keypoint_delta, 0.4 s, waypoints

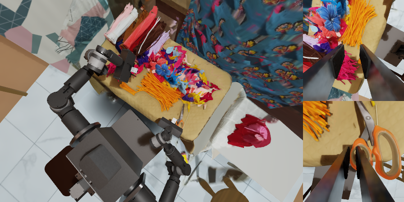R 140 1076 11, 24 94 24, 84 -8 -53, 10. L -111 853 306, 32 95 1, -31 12 -94, 26. Camera 1152, -1 99 16, 100 1 0

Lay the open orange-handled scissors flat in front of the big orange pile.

R495485484511496504494498514 L513508486501497495504500485
